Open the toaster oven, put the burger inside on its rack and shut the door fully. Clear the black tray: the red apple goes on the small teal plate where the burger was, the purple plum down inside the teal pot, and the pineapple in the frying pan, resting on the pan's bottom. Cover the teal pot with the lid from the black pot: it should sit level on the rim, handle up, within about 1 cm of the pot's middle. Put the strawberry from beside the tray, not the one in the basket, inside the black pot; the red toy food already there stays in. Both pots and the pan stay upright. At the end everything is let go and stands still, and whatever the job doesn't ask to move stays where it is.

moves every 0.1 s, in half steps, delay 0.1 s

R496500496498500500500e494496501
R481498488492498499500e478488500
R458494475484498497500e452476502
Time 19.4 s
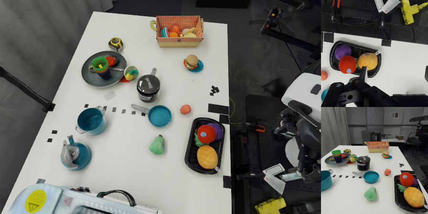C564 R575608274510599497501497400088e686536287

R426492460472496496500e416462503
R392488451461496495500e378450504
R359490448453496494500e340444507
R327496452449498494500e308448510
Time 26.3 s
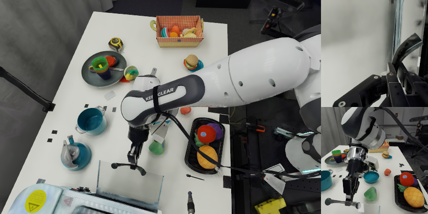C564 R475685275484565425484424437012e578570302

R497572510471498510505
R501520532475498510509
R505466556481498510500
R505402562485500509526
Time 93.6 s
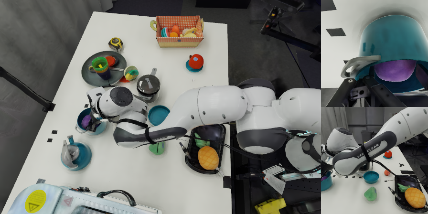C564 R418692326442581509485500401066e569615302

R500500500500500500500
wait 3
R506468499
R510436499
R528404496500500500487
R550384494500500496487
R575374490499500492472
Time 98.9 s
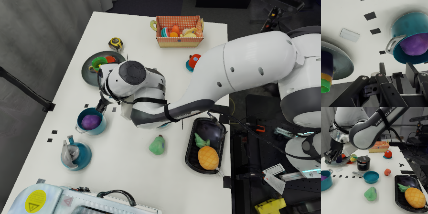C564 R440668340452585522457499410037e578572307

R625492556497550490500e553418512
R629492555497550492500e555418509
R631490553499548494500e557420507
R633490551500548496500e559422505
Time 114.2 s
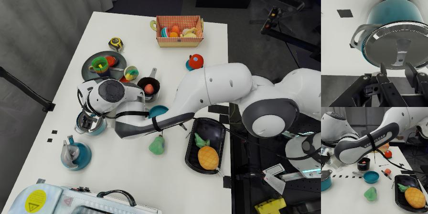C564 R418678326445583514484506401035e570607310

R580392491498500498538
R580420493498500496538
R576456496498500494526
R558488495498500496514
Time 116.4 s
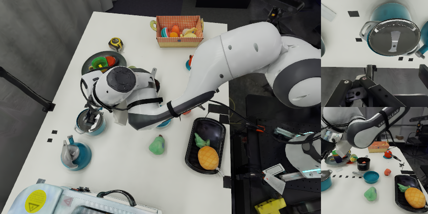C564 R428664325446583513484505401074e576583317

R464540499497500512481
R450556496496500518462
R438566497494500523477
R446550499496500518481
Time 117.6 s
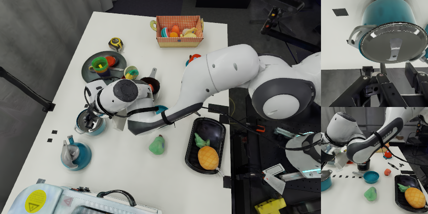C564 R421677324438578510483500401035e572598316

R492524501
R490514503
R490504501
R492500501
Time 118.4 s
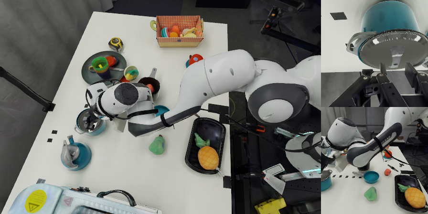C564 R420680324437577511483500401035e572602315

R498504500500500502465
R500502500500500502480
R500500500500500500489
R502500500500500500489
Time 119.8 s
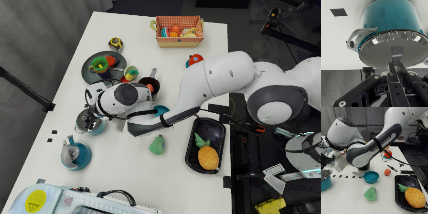C564 R419678325436576512483501401010e571602315

R488484505
R490492501
R492498499
R496502496
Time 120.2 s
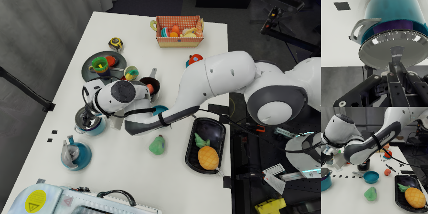C564 R418676326437576513482502402010e571603314

R496502494
R498500494
R498498494
R498498494
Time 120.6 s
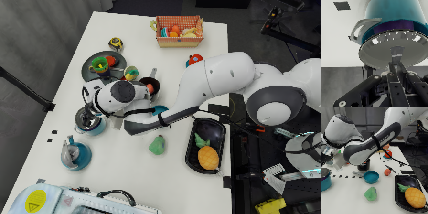C564 R417677326437577512483501401010e571604314

hold
hold
hold
hold
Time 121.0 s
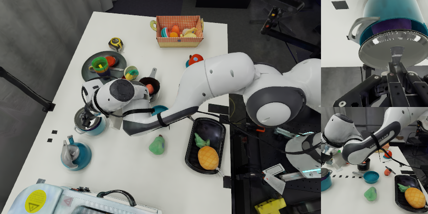C564 R417676326437577511484501401010e571604314

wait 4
R500508500
R498516500
R498518500
R498518500
R498514502
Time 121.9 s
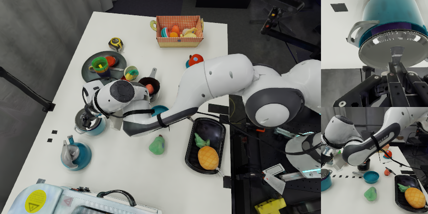C564 R417679325437577511484500401010e571606314

R498510502
R498506502
hold
hold
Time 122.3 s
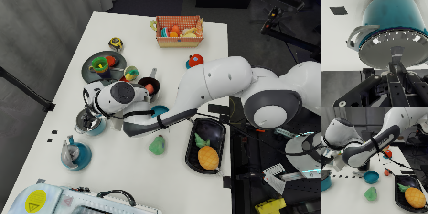C564 R417680325437577511484500401010e571607313

hold
hold
hold
R500500500500500502525
R500500500500500502525
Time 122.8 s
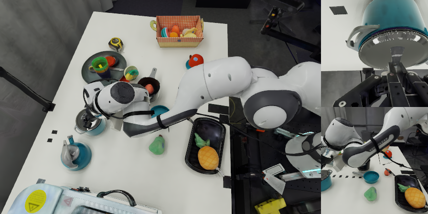C564 R417680325437577511484500401010e571607313

R500500500500500502525
R500500500500500502516
R500500500500500502505
hold
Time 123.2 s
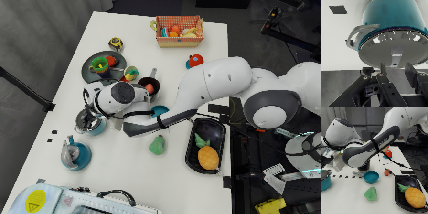C564 R417680325437577511484500401035e571608313

hold
hold
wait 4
R512466499
R522432498
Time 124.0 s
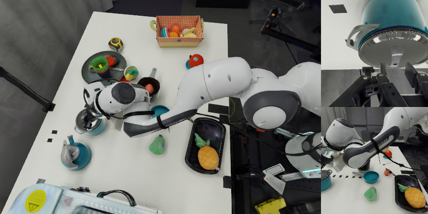C564 R417680325436576510484500401035e571605314

R552406496500500498538
R582388495502500496538
R582416499503500492537
R575450504503500490526
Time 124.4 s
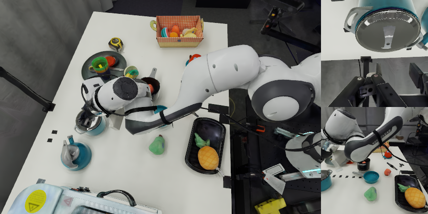C564 R420666324434574510483498401060e573595316

R556482503503498492514
R536500499501498494500
R522506498
R514502499
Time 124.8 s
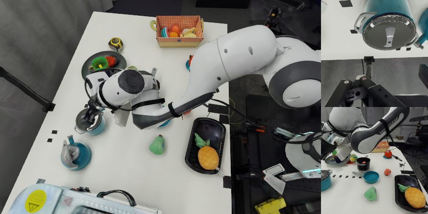C564 R425665324436577510483499401074e576584318

R508494499
R504488502
R502488500
R502492498
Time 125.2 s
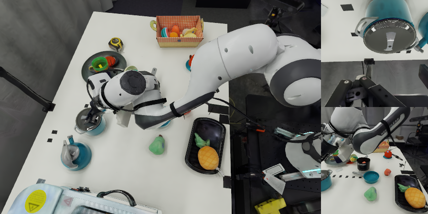C564 R426664324436577510484500401074e577583319

hold
hold
R500504500
R498504502
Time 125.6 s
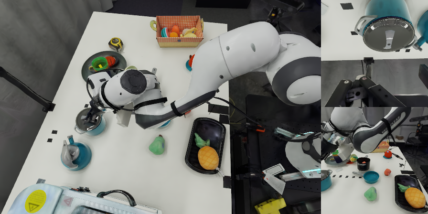C564 R427664324436577510484500401074e577582319

hold
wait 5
R502504502500502498500e500500498
R520514502496508494500e504486496
R547528506489516487500e512466495
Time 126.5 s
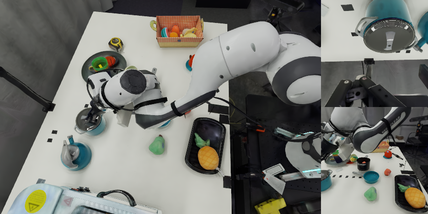C564 R427664324437577511483500401074e577582319

R586544515482528477500e521442492
R631554529477540468500e535412487
R674556546475552462500e549386482
R718552562472564456500e564366475
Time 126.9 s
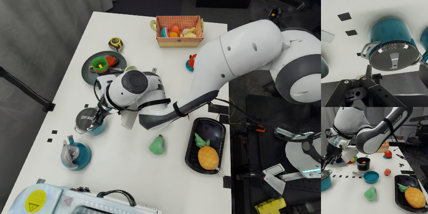C564 R439674327449585510467492406074e580576319

R755546575472576454500e578354467
R701522557481560467500e564384469
R718512558481566469500e573384464
R737510554479576470500e581386461
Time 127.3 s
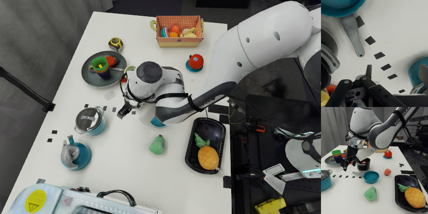C564 R469683337470595512438490422074e588562317

R772512555475588466500e591386456
R708498539482568477500e573410462
R705488527482568481500e577414461
R696484514483570483500e579422459
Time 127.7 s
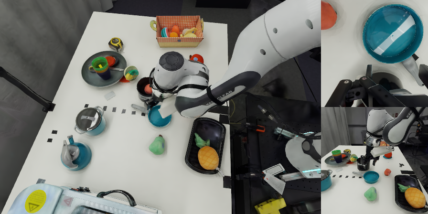C564 R502687345490599508413495451074e597551314

R697488506483572483500e577428461
R673484502485562487500e571438464
R624480496489546493500e558452469
R568476494494528499500e540466475
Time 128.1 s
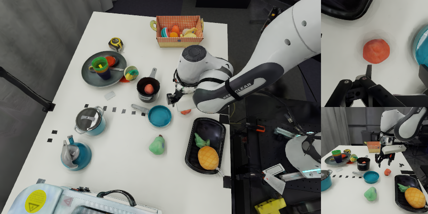C564 R528689346501600501402501480074e605543312

R528476494498518502500
R504478496498510504500
R496482498498508504500
R496482502498506504500
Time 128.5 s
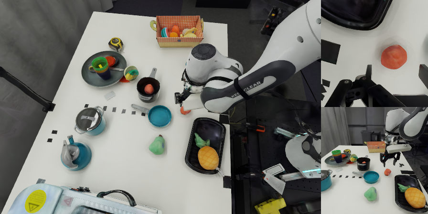C564 R532688345502600500401502485074e608541310

R496482502500506504500
R496484504
R498486502
R500492500
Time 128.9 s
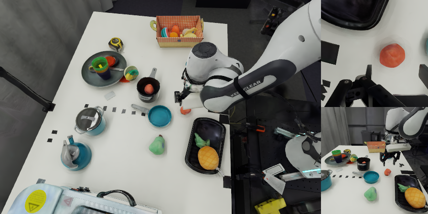C564 R532686346501600500401501487074e608540309

hold
hold
hold
hold
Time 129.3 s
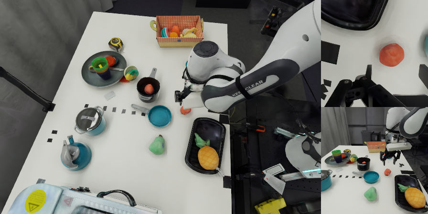C564 R532685345501600500401501488074e609540308

hold
hold
hold
hold
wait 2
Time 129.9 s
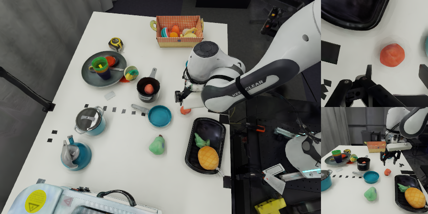C564 R532686345501600500401501487074e608540309

R496532498
R494562497
R492574497
R492594497
R490604497
R486584499
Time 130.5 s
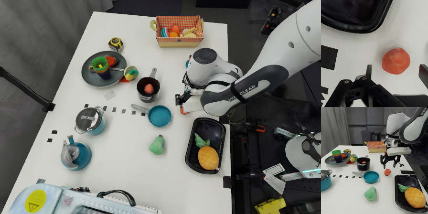C564 R533696345501600500401501487074e604544311

R484558499
R480532502
R478512502
R480504502
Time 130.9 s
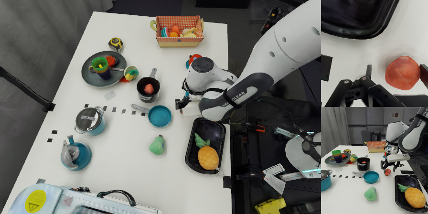C564 R533702345501600500401501487074e599548313

R482504502
R486506499
R488506499500500500460
R492508499500500500460
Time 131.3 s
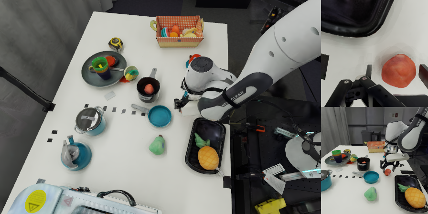C564 R532702345500600501401500487073e599548313

R496508498500502498460
R498506500500502498460
R500504500500502500468
R502500500500502500468
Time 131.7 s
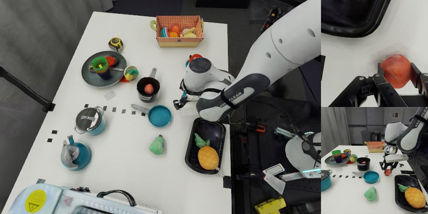C564 R531703345500600501401500486044e598549313

R502498500500502500468
hold
hold
hold
